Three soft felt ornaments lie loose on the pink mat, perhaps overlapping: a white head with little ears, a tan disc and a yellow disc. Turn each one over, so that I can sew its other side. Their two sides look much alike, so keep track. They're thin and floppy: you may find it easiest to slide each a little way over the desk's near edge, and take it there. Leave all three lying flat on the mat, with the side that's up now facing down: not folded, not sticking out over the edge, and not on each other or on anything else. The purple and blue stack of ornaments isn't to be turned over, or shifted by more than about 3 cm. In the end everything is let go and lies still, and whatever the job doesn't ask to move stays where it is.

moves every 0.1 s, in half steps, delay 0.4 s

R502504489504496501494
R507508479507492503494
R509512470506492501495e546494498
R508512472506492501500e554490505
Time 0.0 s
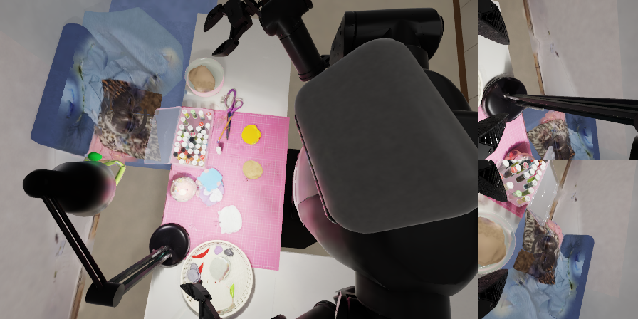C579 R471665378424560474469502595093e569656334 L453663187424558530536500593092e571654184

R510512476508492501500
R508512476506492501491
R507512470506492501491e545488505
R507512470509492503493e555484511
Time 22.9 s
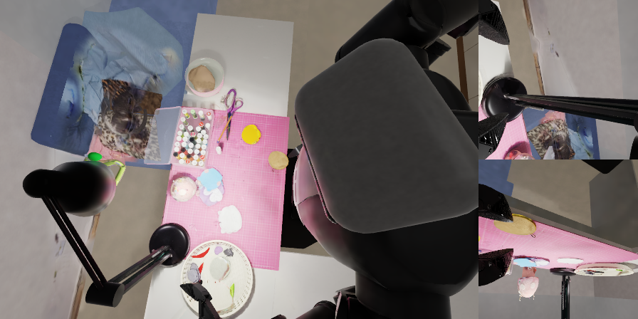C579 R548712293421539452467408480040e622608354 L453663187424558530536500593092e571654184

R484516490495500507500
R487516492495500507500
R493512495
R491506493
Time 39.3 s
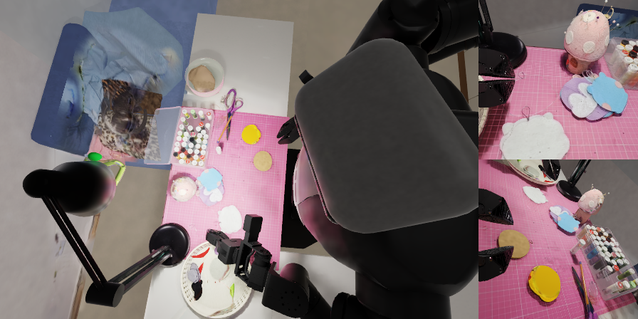C579 R534694305432557455498560580031e632589343 L471704227438571531574567495000e574636154

R504506499518484511500 L507516515494506501500
R500502500518486511500 L506514513494506501500
R502504500516488510500 L506512513496506501500
R502504500511492506500 L504510510
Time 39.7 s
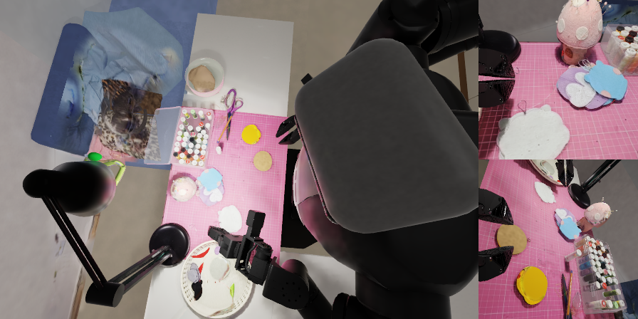C579 R534694305431557455480545587031e632589343 L473708229438572531573568487000e573637154

R502504502511492504500 L503510508496504501500
R500502500511490508500 L503508508494504501500
R500502500513490508500e503504491 L505510507496504501500
R502506502513490506500e503504491 L503508508496504501500
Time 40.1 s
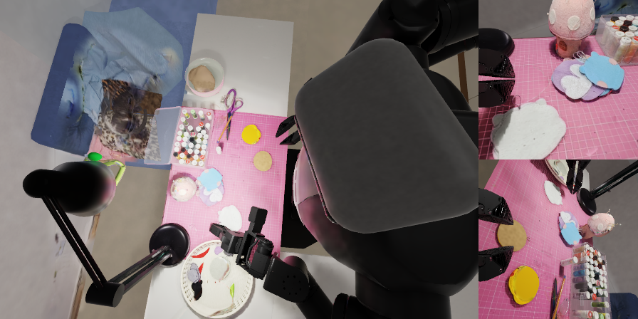C579 R535694304431557455468532589031e632589343 L474710231439573530571568482000e572638156

R498502502511492508500 L503508506496504501500
R498500502511492508500 L503508508496504501500
R501504504511492506500 L503508506496504501500
R500502502511492506500 L503508508496504501500
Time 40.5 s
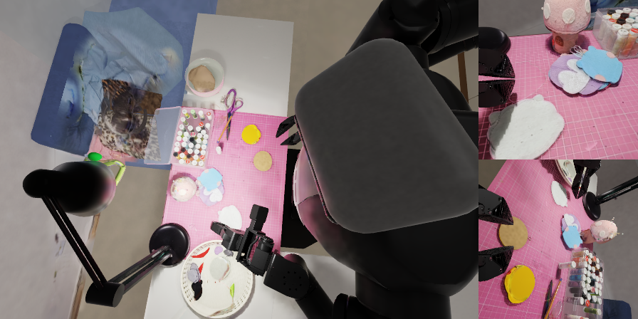C579 R535694304432558455460523589031e632590343 L474712232439574530570567478000e571639156

R501504504511492506500 L501508508496504501500
R500502502511490508500 L503510508496504501500
R499504504511490508500 L503508506496504503500
R499504504511492506500 L505510507496504501500
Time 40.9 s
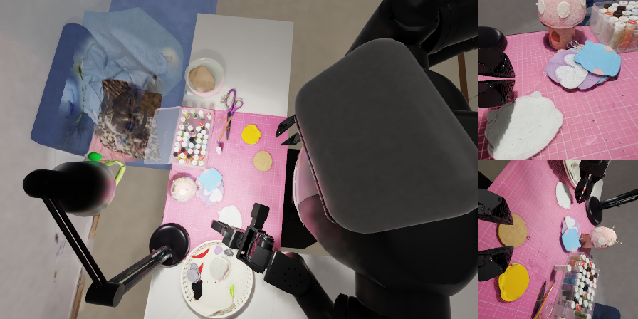C579 R535694304432557455453513587031e632590343 L475713233439574529569567474000e571640157

R498504502511492506500 L503508508496504501500
R500502502536470524500 L501504506
R500502502564448542500
R501504504570442545500e501508494
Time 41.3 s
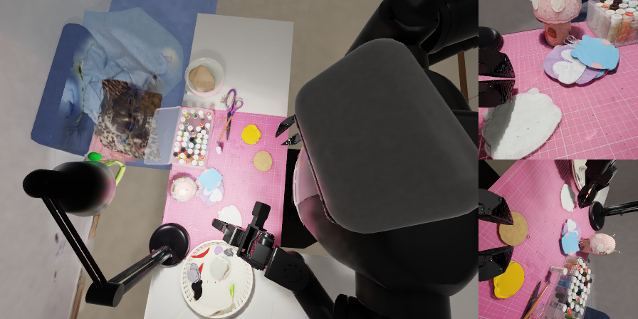C579 R535694304432557455447504585031e632590344 L475715234439574528568567470000e570641158

R497502505571442547500e504508489
R495502509573444549500
R495498505571442549500
R494498503571442547500
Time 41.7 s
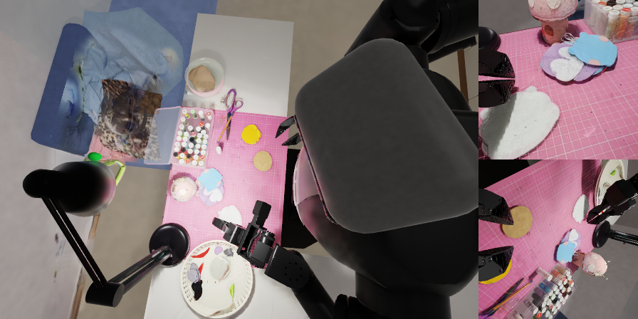C579 R535694303432557454428459555031e632591344 L475716235439574528567567468000e570641158

R496498503571442547500
R496496501539468526500
R496496501509494507500
hold
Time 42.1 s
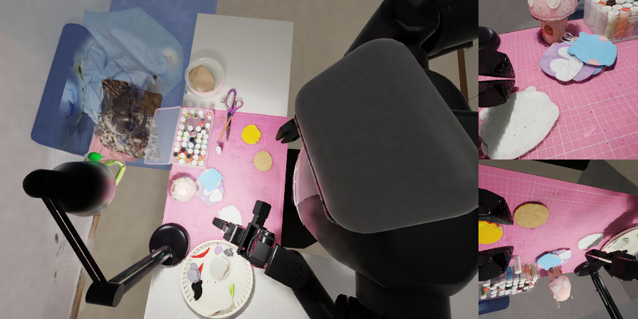C579 R535695304432558455440421490031e632592342 L475716235439574528567567468000e570641158

hold
hold
hold
L498504498
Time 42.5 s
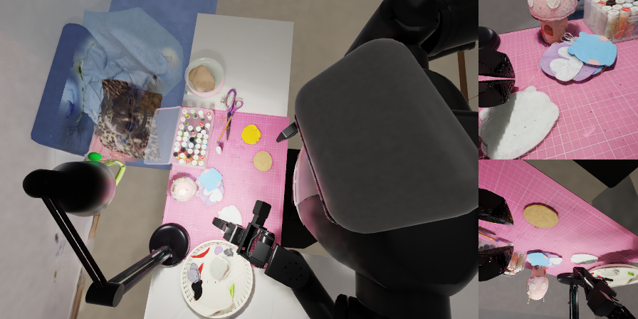C579 R535695304432557455452418468031e633591341 L475716235439574528567567468000e570641158

L497508496
L497508496
L495508497
L495508497
L495508497
L497508496
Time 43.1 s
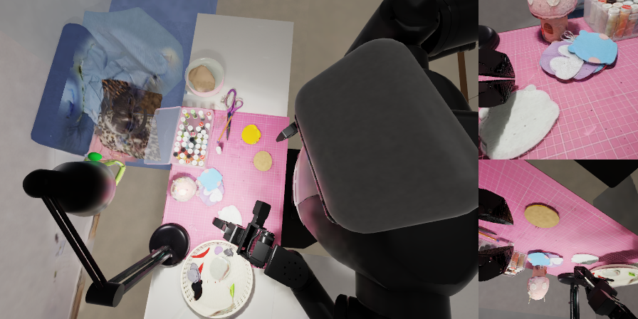C579 R535695305431557455452418468031e633591341 L475717235440575528567567468000e569641158

L497508496
L498508498
L496508499
L498510500
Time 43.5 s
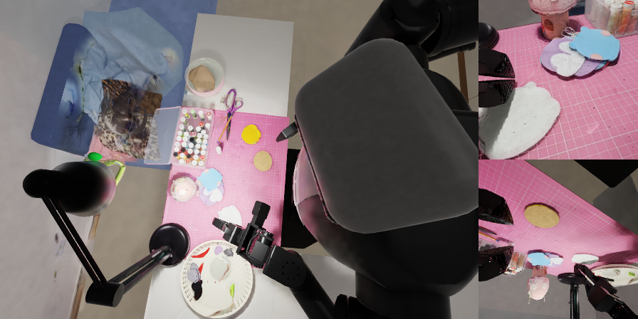C579 R535695305431557455452418468031e633591341 L475719235440575528567567468000e569642159

L502512498
L500500500
L500500500500500500500
hold
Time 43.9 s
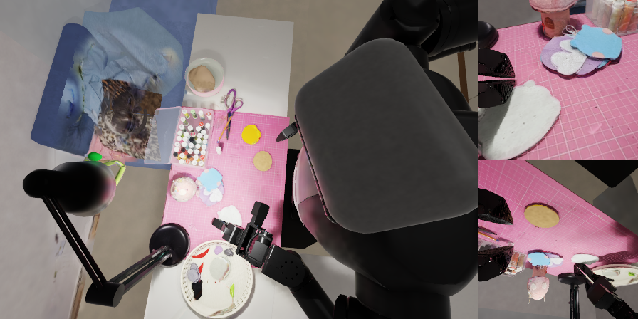C579 R535695305431557455452418468031e633591341 L474720235439574529566567468000e569642159

hold
L504500499
L506500501
L535500502500508500500
